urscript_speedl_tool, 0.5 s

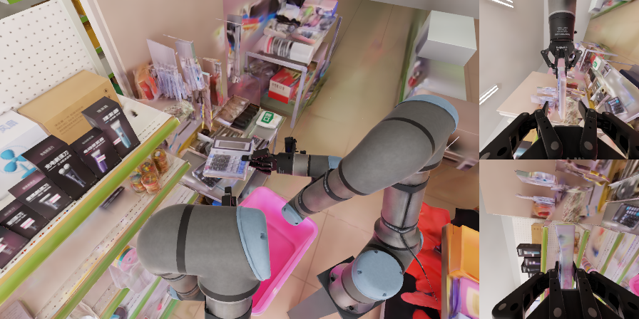R 21 690 529, -96 17 23, 19 98 5, 30. L -31 704 401, -4 -2 100, 19 98 2, 68. Camera 1186, 0 79 61, 100 0 0

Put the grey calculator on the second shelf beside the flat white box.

speedl(in_tool([0.000, 0.000, 0.000, 0.00, 0.00, 0.00]), a=5) # right
rq_move(254) # right
speedl(in_tool([0.000, 0.000, 0.000, 0.00, 0.00, 0.00]), a=5) # left
rq_move(59) # left
